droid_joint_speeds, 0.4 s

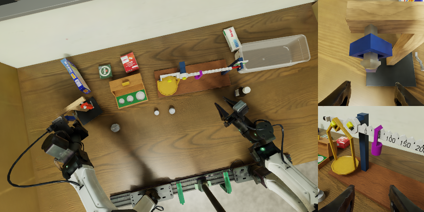R joints 14 70 22 36 -13 -5, 352 -126 195, 87 44 -23, 45 -89 0, 37. L joints 35 101 69 -15 10 10, 400 505 148, 64 26 -72, 37 -93 0, 42. Camera 330 135 935, 9 -1 -100, -22 -97 -1

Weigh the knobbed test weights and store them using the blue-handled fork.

[0.00, 0.00, 0.00, 0.01, 0.00, 0.00, 0.61, 0.00, 0.00, 0.00, 0.00, 0.00, 0.00, 0.55]
